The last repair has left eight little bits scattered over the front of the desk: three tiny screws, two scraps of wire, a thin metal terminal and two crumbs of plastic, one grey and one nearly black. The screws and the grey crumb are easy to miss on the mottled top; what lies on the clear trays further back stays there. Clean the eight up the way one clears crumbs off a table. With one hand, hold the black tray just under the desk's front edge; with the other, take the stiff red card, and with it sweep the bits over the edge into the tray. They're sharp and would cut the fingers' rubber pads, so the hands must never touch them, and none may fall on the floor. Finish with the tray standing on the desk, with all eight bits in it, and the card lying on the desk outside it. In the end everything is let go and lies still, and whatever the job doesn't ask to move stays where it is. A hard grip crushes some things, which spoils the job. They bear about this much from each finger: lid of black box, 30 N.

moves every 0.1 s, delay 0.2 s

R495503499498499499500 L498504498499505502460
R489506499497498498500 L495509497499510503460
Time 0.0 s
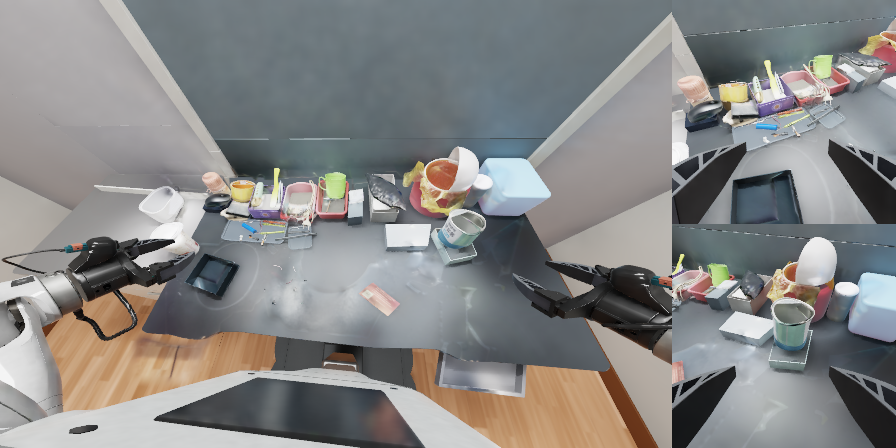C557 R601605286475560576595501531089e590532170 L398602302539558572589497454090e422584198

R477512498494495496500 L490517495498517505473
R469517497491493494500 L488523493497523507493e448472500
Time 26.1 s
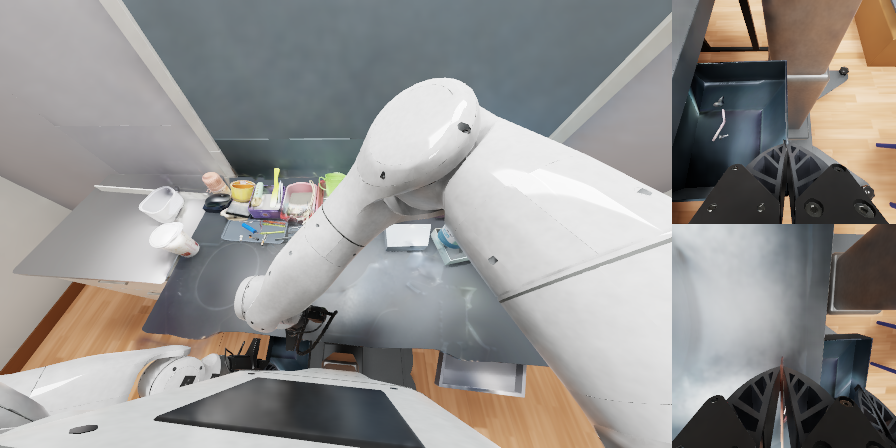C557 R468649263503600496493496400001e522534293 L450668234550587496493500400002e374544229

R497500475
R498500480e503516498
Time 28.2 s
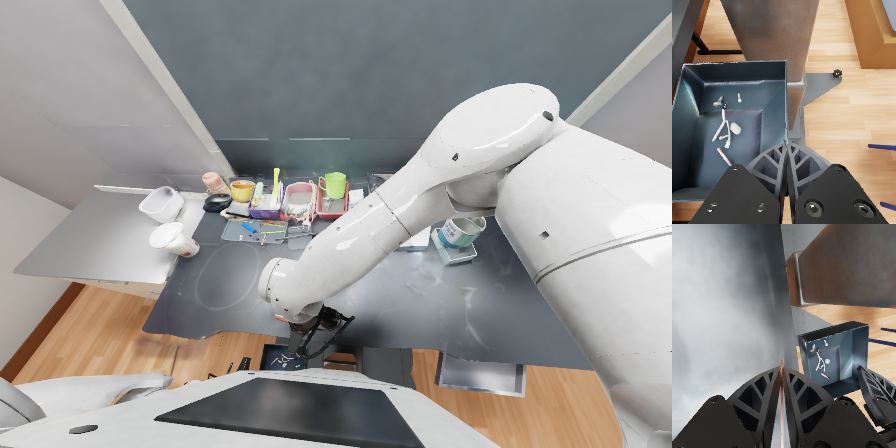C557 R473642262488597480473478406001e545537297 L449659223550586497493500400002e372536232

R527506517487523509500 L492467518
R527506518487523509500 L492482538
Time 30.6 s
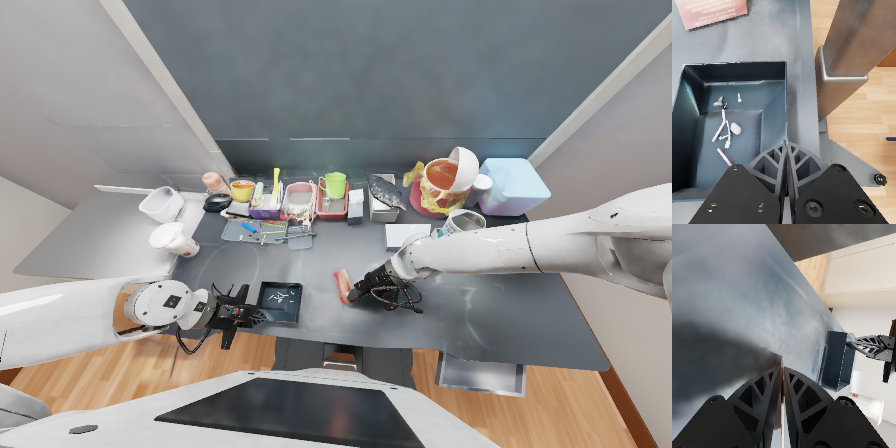C557 R500651281428564474439423480005e593548275 L442650265550586497493500400005e371529239

R500499500500500500508 L500500500500500500517
R506498504500500500505 L498495500500500500519
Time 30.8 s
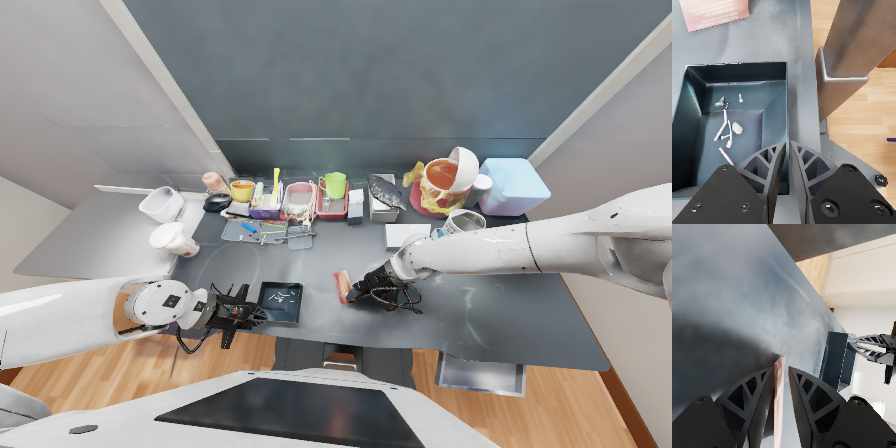C557 R500651281428564474439424480016e593548275 L442650266550586497493500400020e371529239

R512498506 L495491500500500500511
R517498507 L489482499500500500507
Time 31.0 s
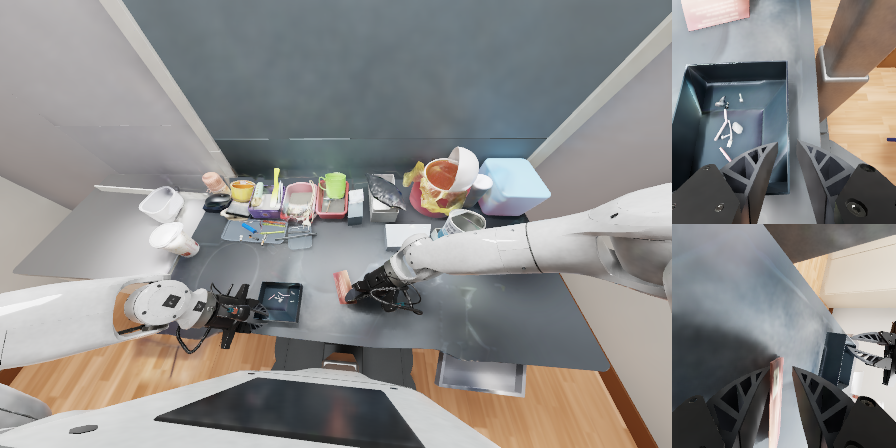C557 R501650281428564474439423480020e593547275 L442650266550587497493500400033e371528240

R518497507 L485475498
R519489508500501500520 L482472498
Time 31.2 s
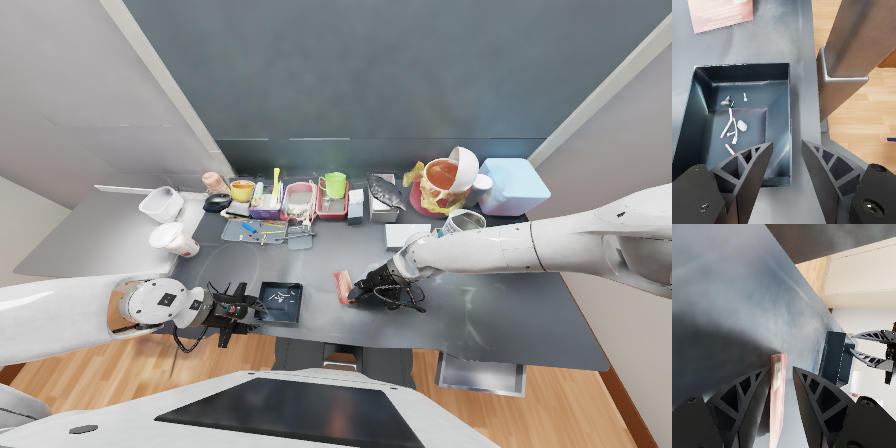C557 R503650282428564474439423480020e594547274 L441648266550586498494501400038e371524241

R520482508501501500520 L482472499
R518475507501500499511 L485479500
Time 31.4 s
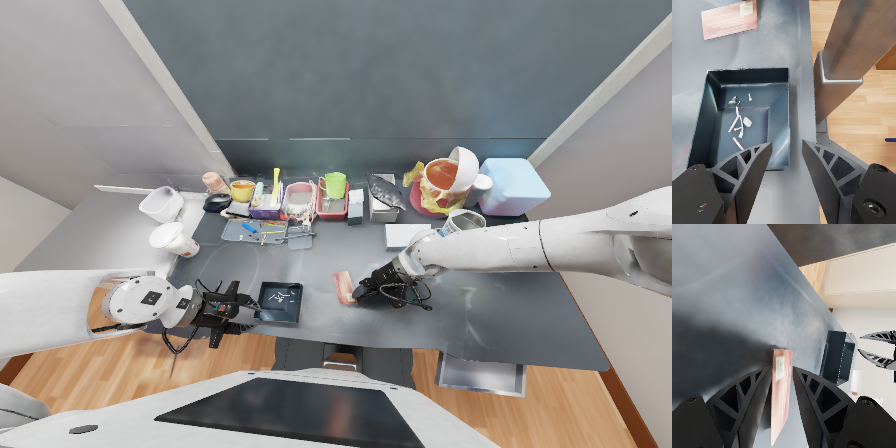C557 R507648283428564474439423481029e596544273 L437641266551586497494501400039e373514245

R516470506 L489485500
R511475506 L495492499
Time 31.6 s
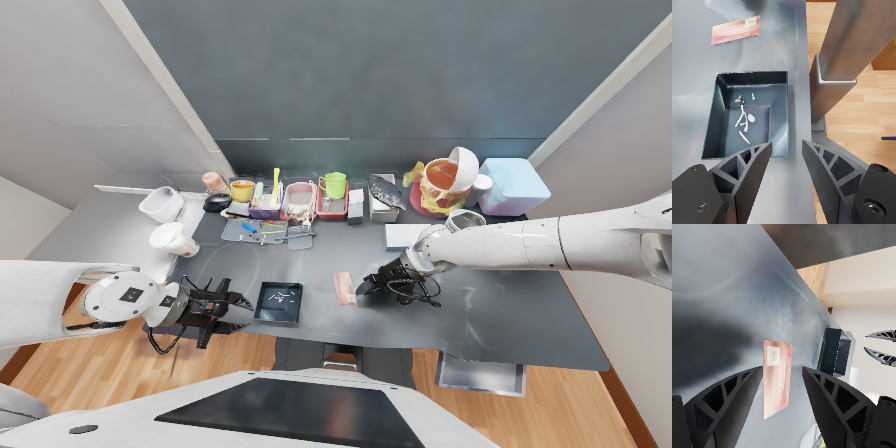C557 R511644285428564474439423480040e599541270 L434636266550587497494501400039e375507248

R508483504 L498497499
R504492501
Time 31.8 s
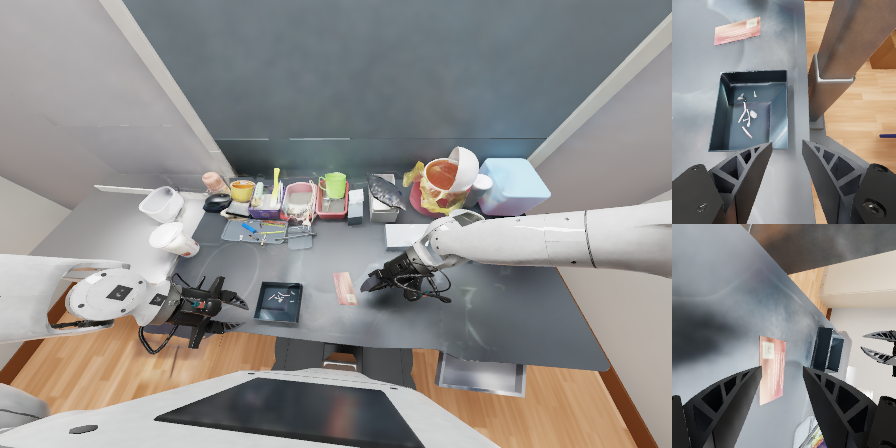C557 R513639286428564474439423480040e601538269 L433635266550587497494500400039e375504248

R502498500
hold
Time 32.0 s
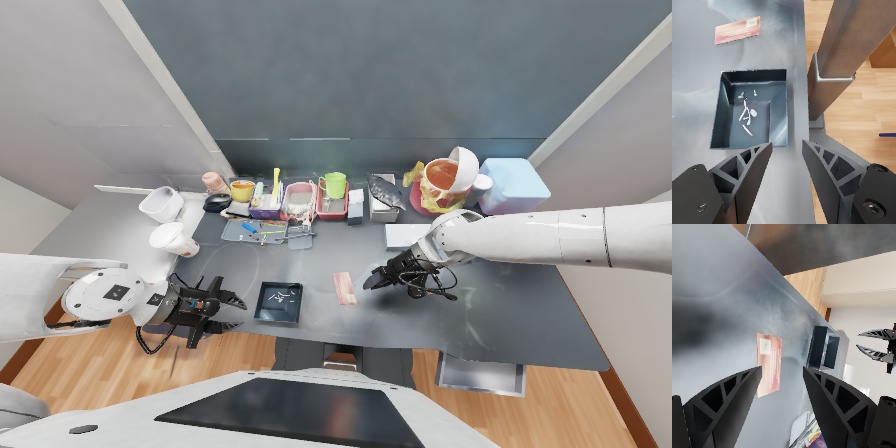C557 R515636286428564474439423480040e603536267 L432634266550587497493500400039e376503248

hold
hold
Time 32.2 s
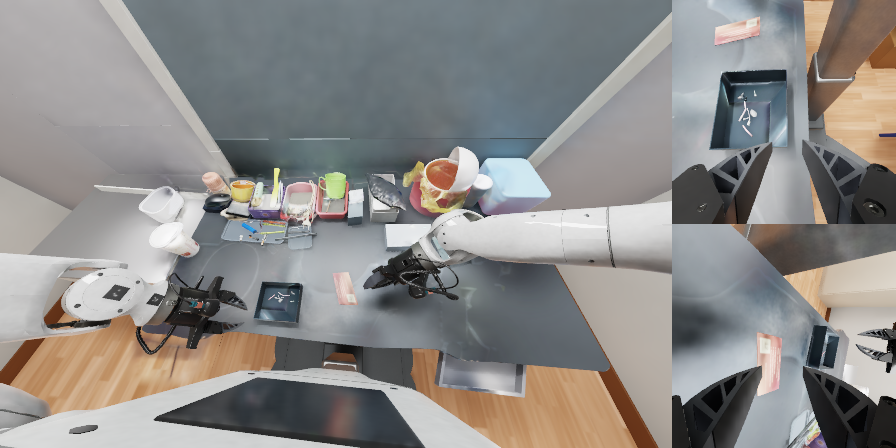C557 R515636286428564474439423480040e603536267 L433634266550587497493500400039e376503248

hold
hold
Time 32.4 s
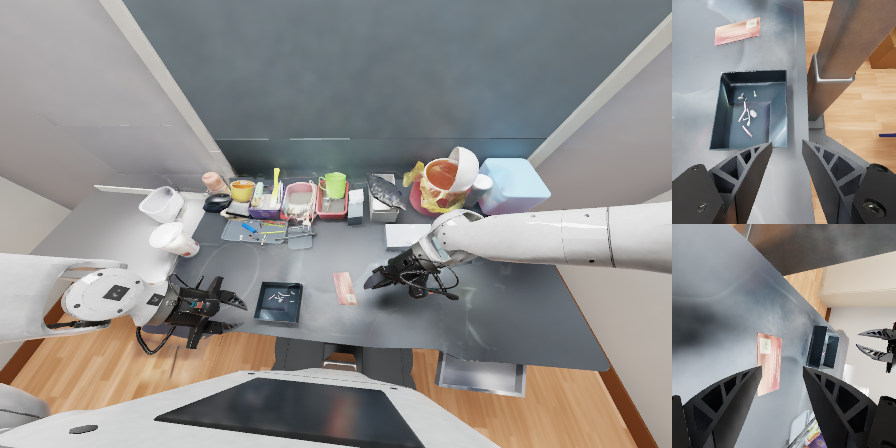C557 R515636286428564474439423480040e603536267 L433634266550587497493500400039e376503248

hold
hold
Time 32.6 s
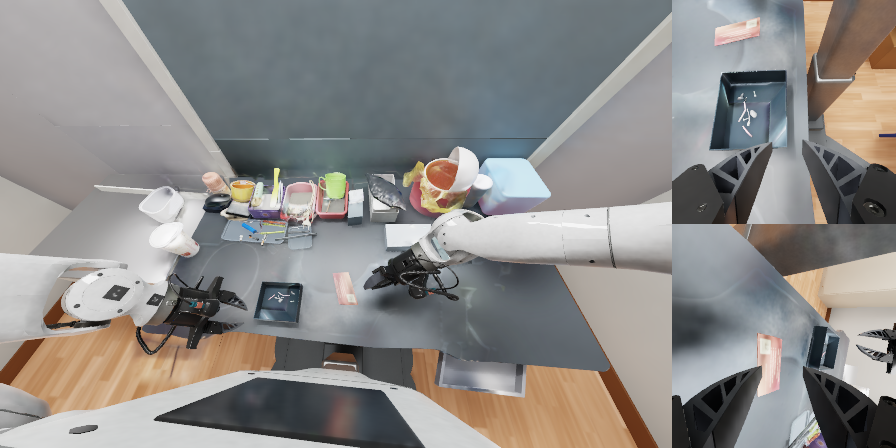C557 R515636286428564474439423480040e603536267 L433634266550587497493500400039e376503248

hold
hold
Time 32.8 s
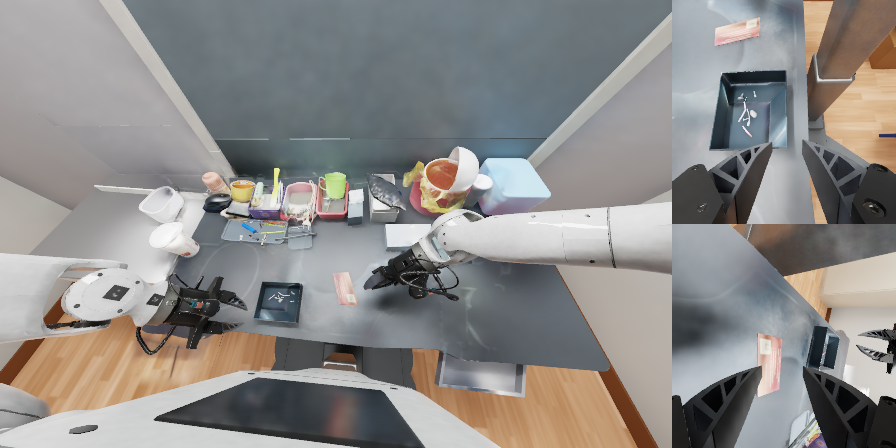C557 R515636286428564474439423480040e603536267 L433634266550587497493500400039e376503248

hold
hold
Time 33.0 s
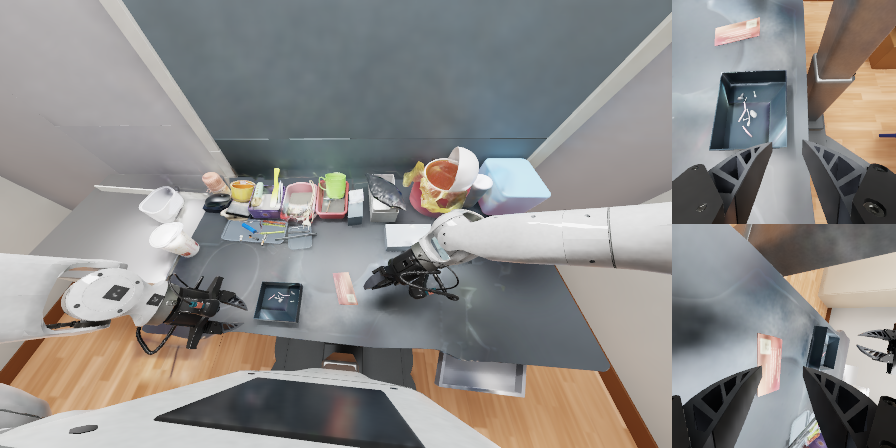C557 R515636286428564474439424480040e603536267 L433634266550587497493500400039e376503248

hold
hold
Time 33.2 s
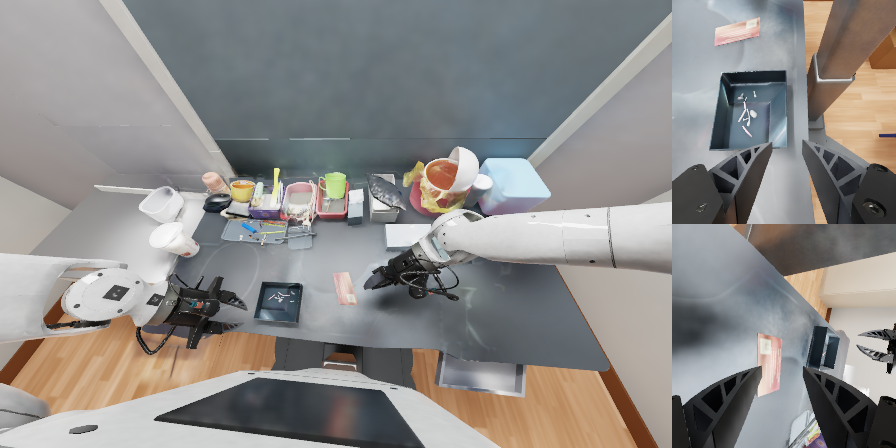C557 R515636286428564474439424480040e603536267 L433634266550587497493500400039e376503248

done
